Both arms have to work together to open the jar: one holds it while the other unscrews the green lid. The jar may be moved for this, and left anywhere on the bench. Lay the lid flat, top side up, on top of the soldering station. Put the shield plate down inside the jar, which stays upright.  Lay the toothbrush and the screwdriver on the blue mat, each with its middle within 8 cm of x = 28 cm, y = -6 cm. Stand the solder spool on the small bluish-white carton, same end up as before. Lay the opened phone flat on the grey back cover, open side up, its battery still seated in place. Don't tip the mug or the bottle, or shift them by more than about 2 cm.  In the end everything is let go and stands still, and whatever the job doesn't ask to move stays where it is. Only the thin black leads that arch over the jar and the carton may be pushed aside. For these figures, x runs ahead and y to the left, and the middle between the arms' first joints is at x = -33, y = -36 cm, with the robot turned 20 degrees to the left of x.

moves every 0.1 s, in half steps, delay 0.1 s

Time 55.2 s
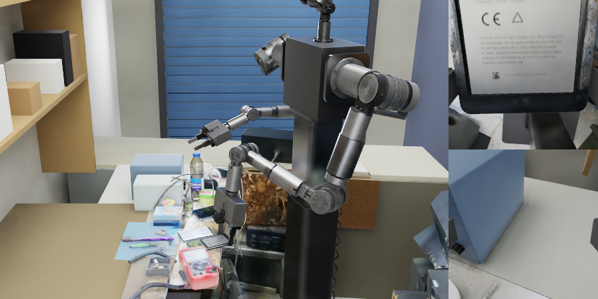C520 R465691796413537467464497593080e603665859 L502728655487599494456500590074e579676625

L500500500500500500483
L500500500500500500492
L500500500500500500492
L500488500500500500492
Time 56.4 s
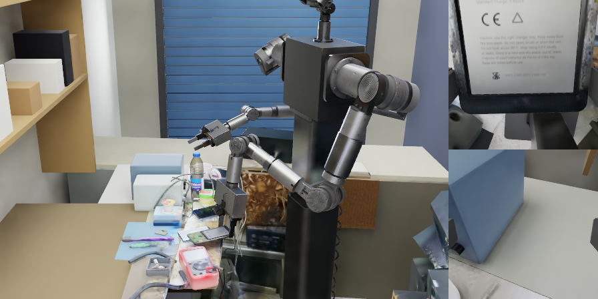C520 R465691796413537467464497593080e603665859 L503720655487599493457501590074e576674625

hold
L483502522500504500490e483490506
L449510564501510498490e445468522
L424510591500514500490e419450534
L435500572499510502490e433454531
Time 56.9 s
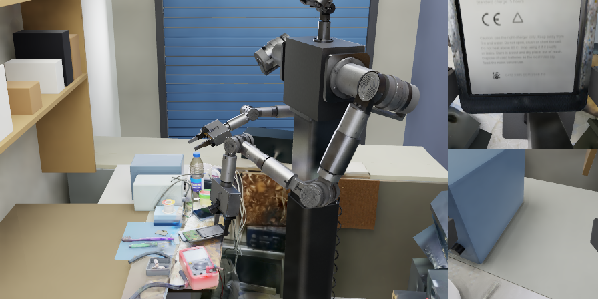C520 R465691796413537467464497593080e603665859 L494722666488599495462500592074e570670628

L469496531e468478516
L491496507
hold
hold
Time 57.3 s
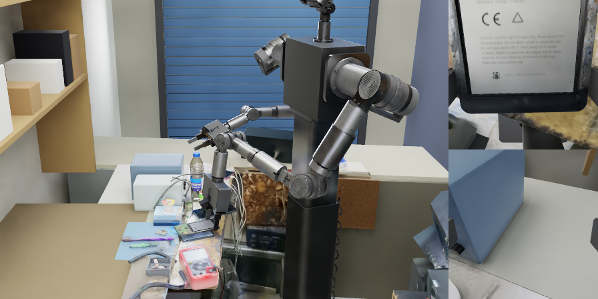C520 R465691796413537467464497593080e603665859 L490721671487599495464500593074e564666631

hold
L501512498
L501524498
L501526498
L502518501
L502512501
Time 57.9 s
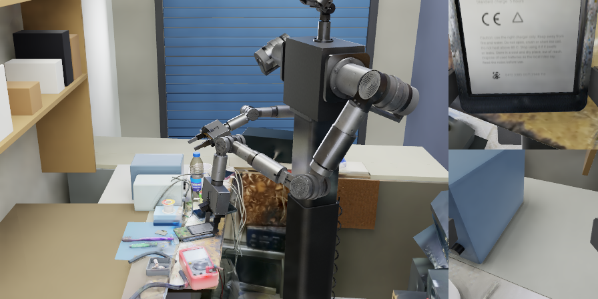C520 R465691796413537467464497593080e603665859 L490724670487599496463499593074e564667631

L502510501e508508512
L500506500500500500514e508506512
L501504503500500500507
hold
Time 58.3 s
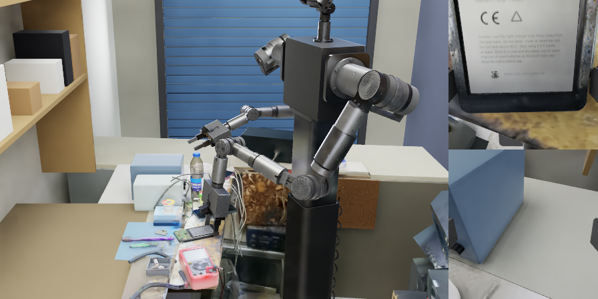C520 R465691796413537467464497593080e603665859 L490726670487599495463500593079e565668632

hold
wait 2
L502488501
L502476501
L499470502
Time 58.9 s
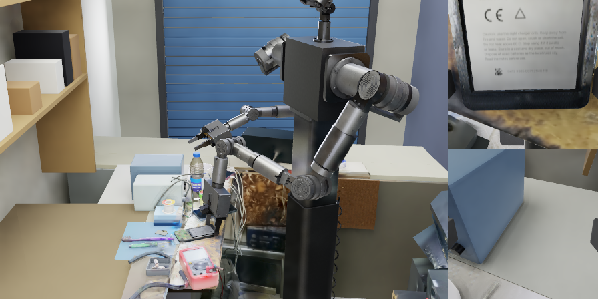C520 R465691796413537467464497593080e603665859 L490725669487599494464501593080e565668632

L497470501
L497470501
L497470501
L497474501
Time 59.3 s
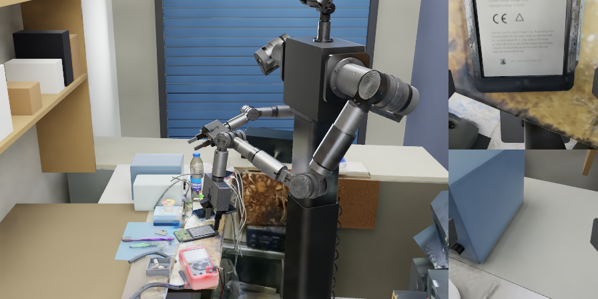C520 R465691796413537467464497593080e603665859 L491719670487599494464501593080e564666632

L497486501
hold
hold
hold
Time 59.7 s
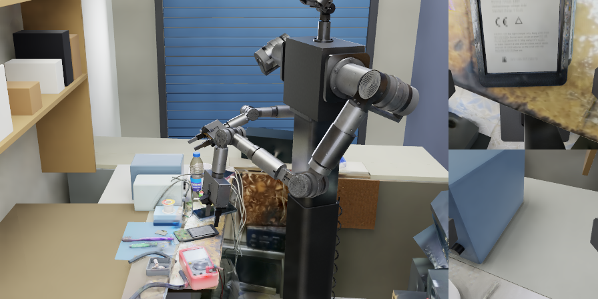C520 R465691796413537467464497593080e602666859 L490717670487599494464501593080e563666633

R495498492498498499500e492506499
R486492467497492497500e470520493
R475478435493486495500e441538487
R468458403489476496500e413552481
R471438376489466496500e388556474
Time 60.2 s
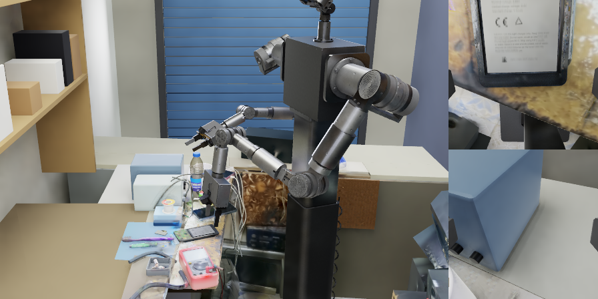C520 R462688783419539456454504589080e591672856 L490717670487599494464501593080e563666633

R482422365492460499500e373554470
R498408361495450502500e359546465
R516396365497444508500e353534465
R531396381501446513500e355520466
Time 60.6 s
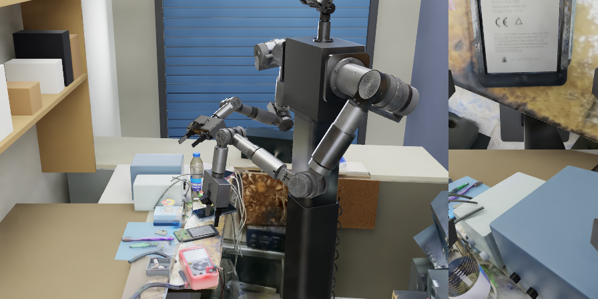C520 R462674757437538432429509570080e569681850 L490717670487599494464501593080e563666633

R544406403505448515500e367508468
R548420428507454515500e384500472
R536438454505464515500e414494479
R522464476503478510500e449494488
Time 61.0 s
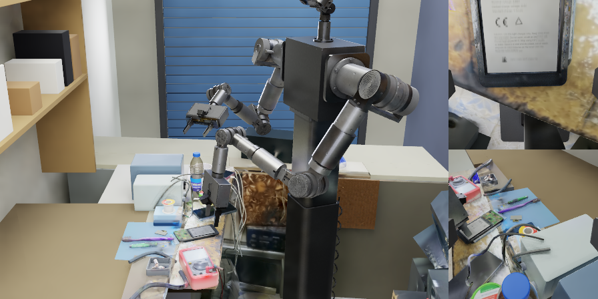C520 R473657738463537415408500540080e545683844 L490717670487599494464501593080e563666633

R507484492500494504500e481498495
hold
hold
hold
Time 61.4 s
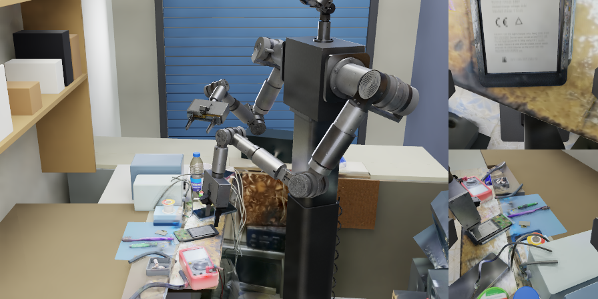C520 R474654736467536413406496534080e539683843 L490717670487599494464501593080e563666633

hold
R502508494504496500500e492500493
R507532475512490502500e480502478
R514558450523480506500e467504456
R531584428536468507500e451502431
R541596417543458511500e436496413
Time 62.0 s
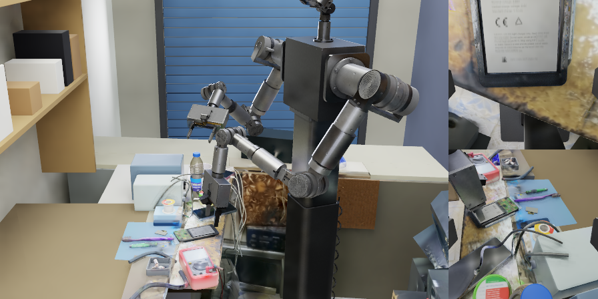C520 R478668728478552417402488519080e532682834 L490717670487599494464501593080e563666633

R552600417549448516500e432488402
R559604428559440520500e423478391
R554596447563436525500e420466387
R539584476567436527500e425456391
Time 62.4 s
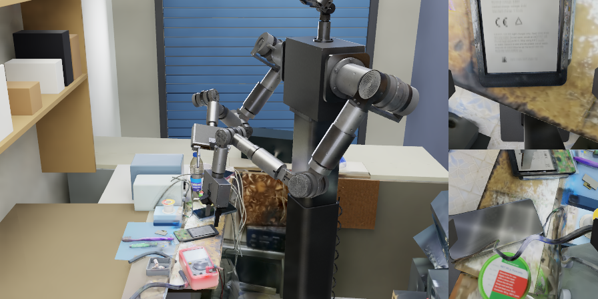C520 R490692716499582443408477468080e519678815 L490717670487599494464501593080e563666633

R522564499571438528500e427446392
R502538518566444529500e434442401
R485516529561454525500e447444419
R476500531554464522500e458446429
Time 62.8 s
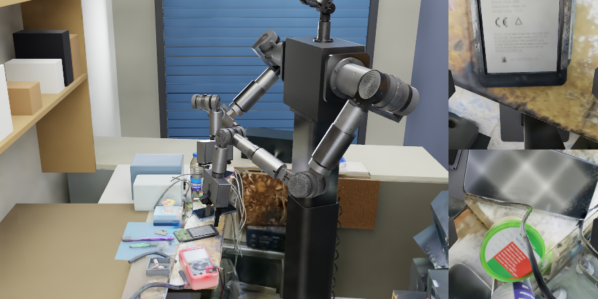C520 R491703721496599490435490425080e506669796 L490717670487599494464501593080e563666633

R476490525538476518500e471460451
R484490515524486511500e483474470
R493494502509494503500e492488486
R499496497
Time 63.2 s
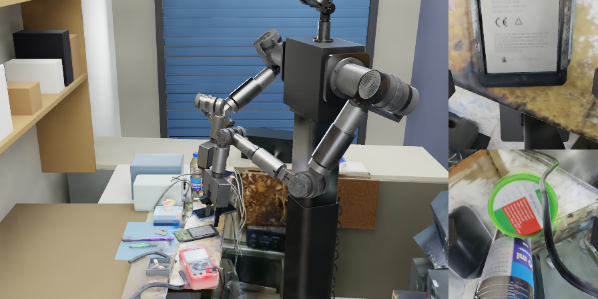C520 R488702725488599508444500417080e501663788 L490717670487599494464501593080e563666633

hold
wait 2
R494520504e503508514
R483560517e508522535
R483568523e511526540
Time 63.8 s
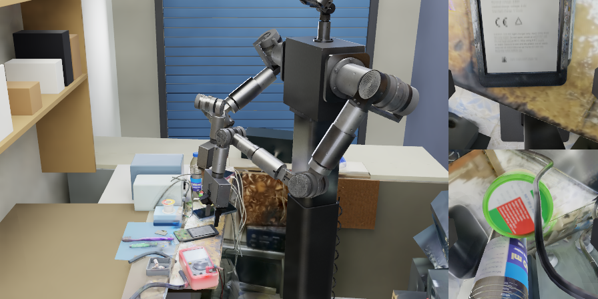C520 R487704724487599508445500416080e501663788 L490717670487599494464501593080e563666633

R491538518e506514524
R498510506
hold
hold
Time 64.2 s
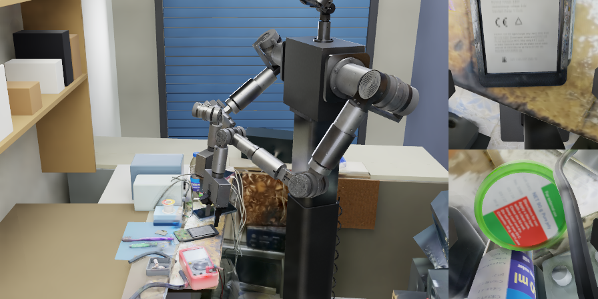C520 R485711727488599509445501416080e502665793 L490717670487599494464501593080e564666632

hold
R499512502 L506496507502508511500
R498524506 L512490513504516525500
R498520506 L514498507503512516500
R499520504 L517500506503512516500
R500526500 L513494511504516523500e562540493
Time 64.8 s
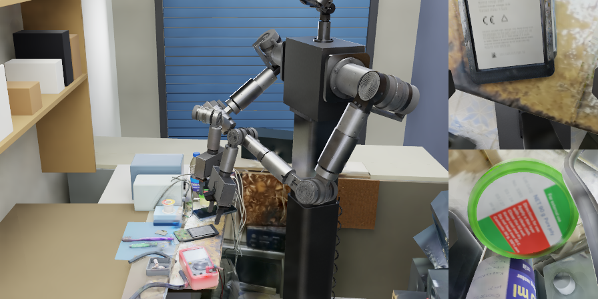C520 R485714727488599508445500416080e503667794 L491714673471596499473493596080e571671628

R502520501 L517500506503512516500e559538509
R502512501 L520500514506512519500
R500510500 L519494518505518527500
R502506501 L525498513504520529500e591540489
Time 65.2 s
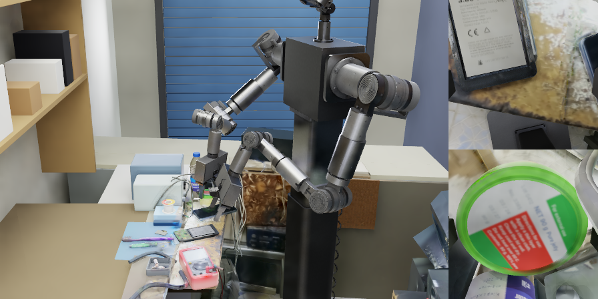C520 R485718727488599508445500416080e504667795 L493712675457590505484487598080e582677627

R501502503 L525496513504520529500e603540499
R499502502500500500491 L532502518506518525500
R500502500500500500491 L526498516505518527500
R500500500500500500482 L525498513505520527500e602520489
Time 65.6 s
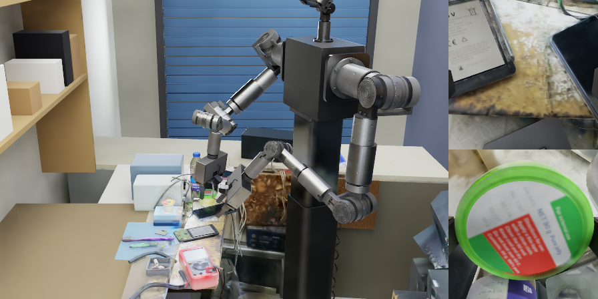C520 R485718727488599509445501416074e504668795 L496709679439577516503482598080e600684623

R500500500500500500482 L527500514505520527500e609518500
R500500500500500500482 L529502515507516526500
R500500500500500500491 L527502512503518527500
R500500500500500500491 L526498512502520529500e586496481
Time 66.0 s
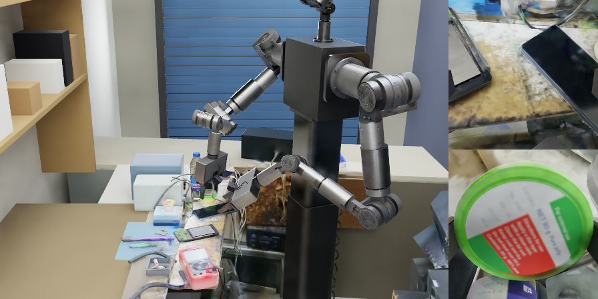C520 R485718727488599509445501416069e504668795 L500707684426561529522481596080e619686619

R500500500500500500491 L527500514502520529500e584494486
R500490500 L527498514505518527500
R500480500 L526498512505518527500
R501474496 L519500507503514520500
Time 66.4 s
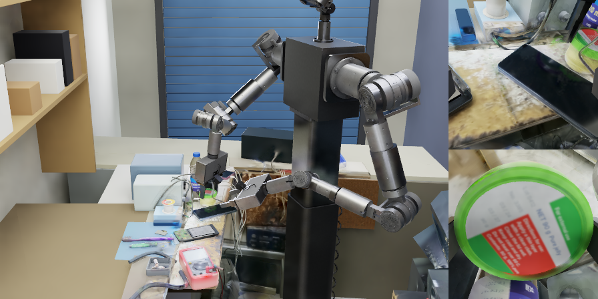C520 R485718728488599509445501416069e504668795 L504703687419541543540485590080e633684614

R504474495 L514506503500508511500
R504476495 L508500503499506508500
R504478495 L507500505499506508500
R504480495 L507498505502506507500
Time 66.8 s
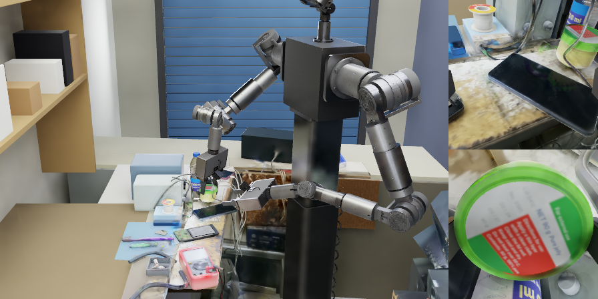C520 R485713728488599510445501416069e503666794 L506703689419532549547488587080e638683611

R501482496 L506498502502504507500
R501484496 L504498501500504506500e511500504
R501488496 L504502501
R501494498 L505496504502504507500
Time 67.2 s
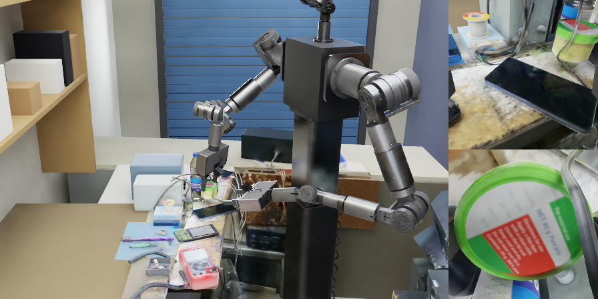C520 R486710727488599509445501416069e502665792 L507703689419528551551491585080e640682610

L508492507502506511500
L509498505501506509500
L507498505501506509500
L505496504501506509500
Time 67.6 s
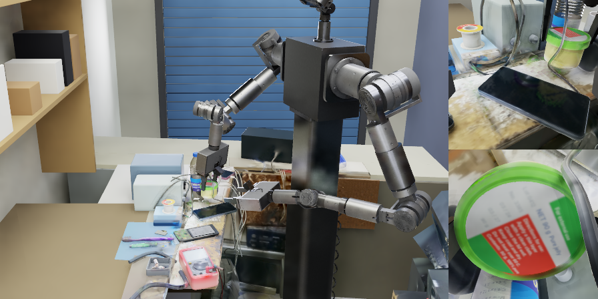C520 R486709727488599509445501416069e502665792 L508700691420520556556493583080e641682610

L506498502502506507500
L504500501500504504500
L504500501500502504500
L503496503500502506500
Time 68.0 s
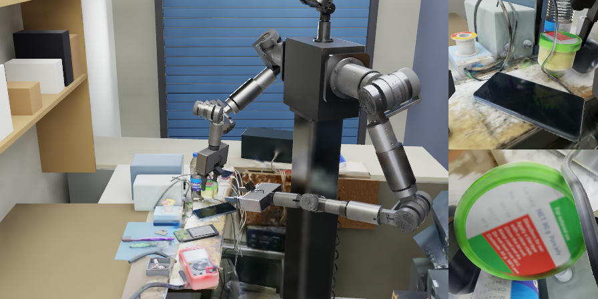C520 R486709727488599509445501416069e502665792 L509700691421516559559495581080e642682609

L503496503500504506500
L503498503
L504500501500502504500
L504496501500502504500
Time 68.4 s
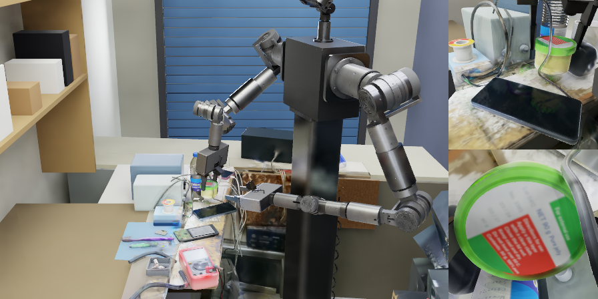C520 R486709727488599509445501416069e502665792 L510699692421514560560497580080e642682609

L502498501500502504500
L503498503500504504500
L503498503500504504500
L504498501
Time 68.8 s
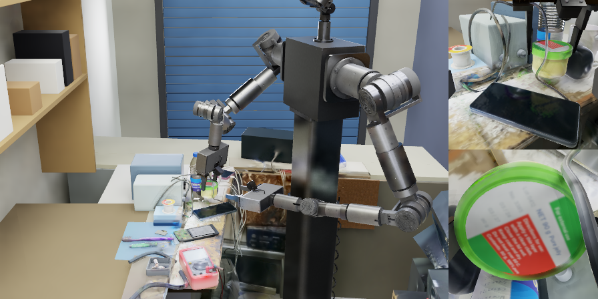C520 R486709727488599509445501416069e502665792 L511698693422510562562498578080e642682609

L502498501500502504500
L501498503500504504500
L501498503500502504500
Le502500505
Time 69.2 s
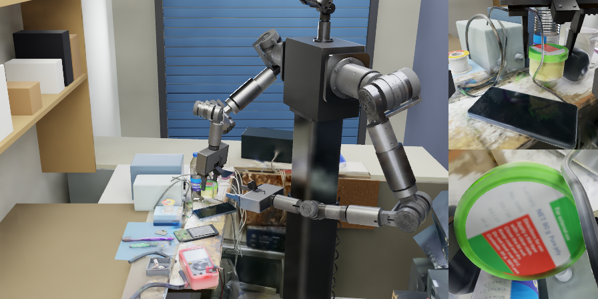C520 R486709727488599509445501416069e502665792 L511698693423508564564500577080e641681608

hold
hold
hold
hold
R503498492500504500490e502498494
